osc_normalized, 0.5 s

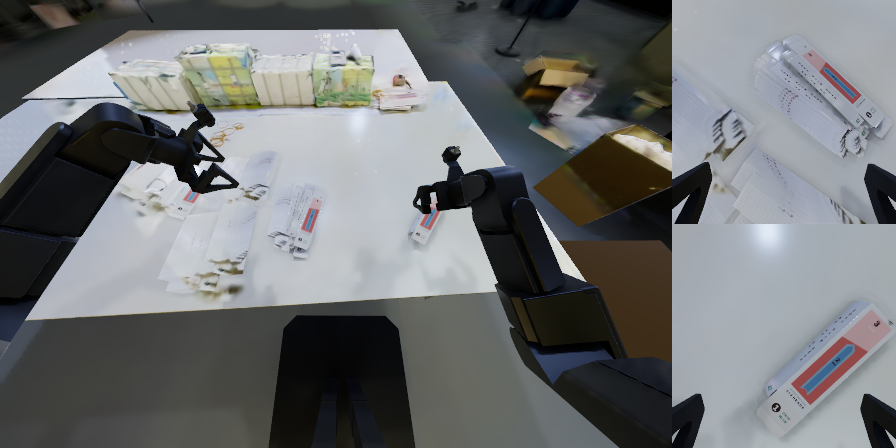R 530 -237 147, 45 13 -88, 21 -98 -4, 99. L 550 288 235, 33 -47 -82, -82 -57 0, 99. Base. Camera 217 25 555, 50 0 -86, 0 -100 0

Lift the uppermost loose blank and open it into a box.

[-0.019, 0.501, -0.045, 0.140, 0.164, -0.083, -0.89, 0.000, 0.000, 0.000, 0.000, 0.000, 0.000, -0.98, 0.000, 0.000, -0.001]
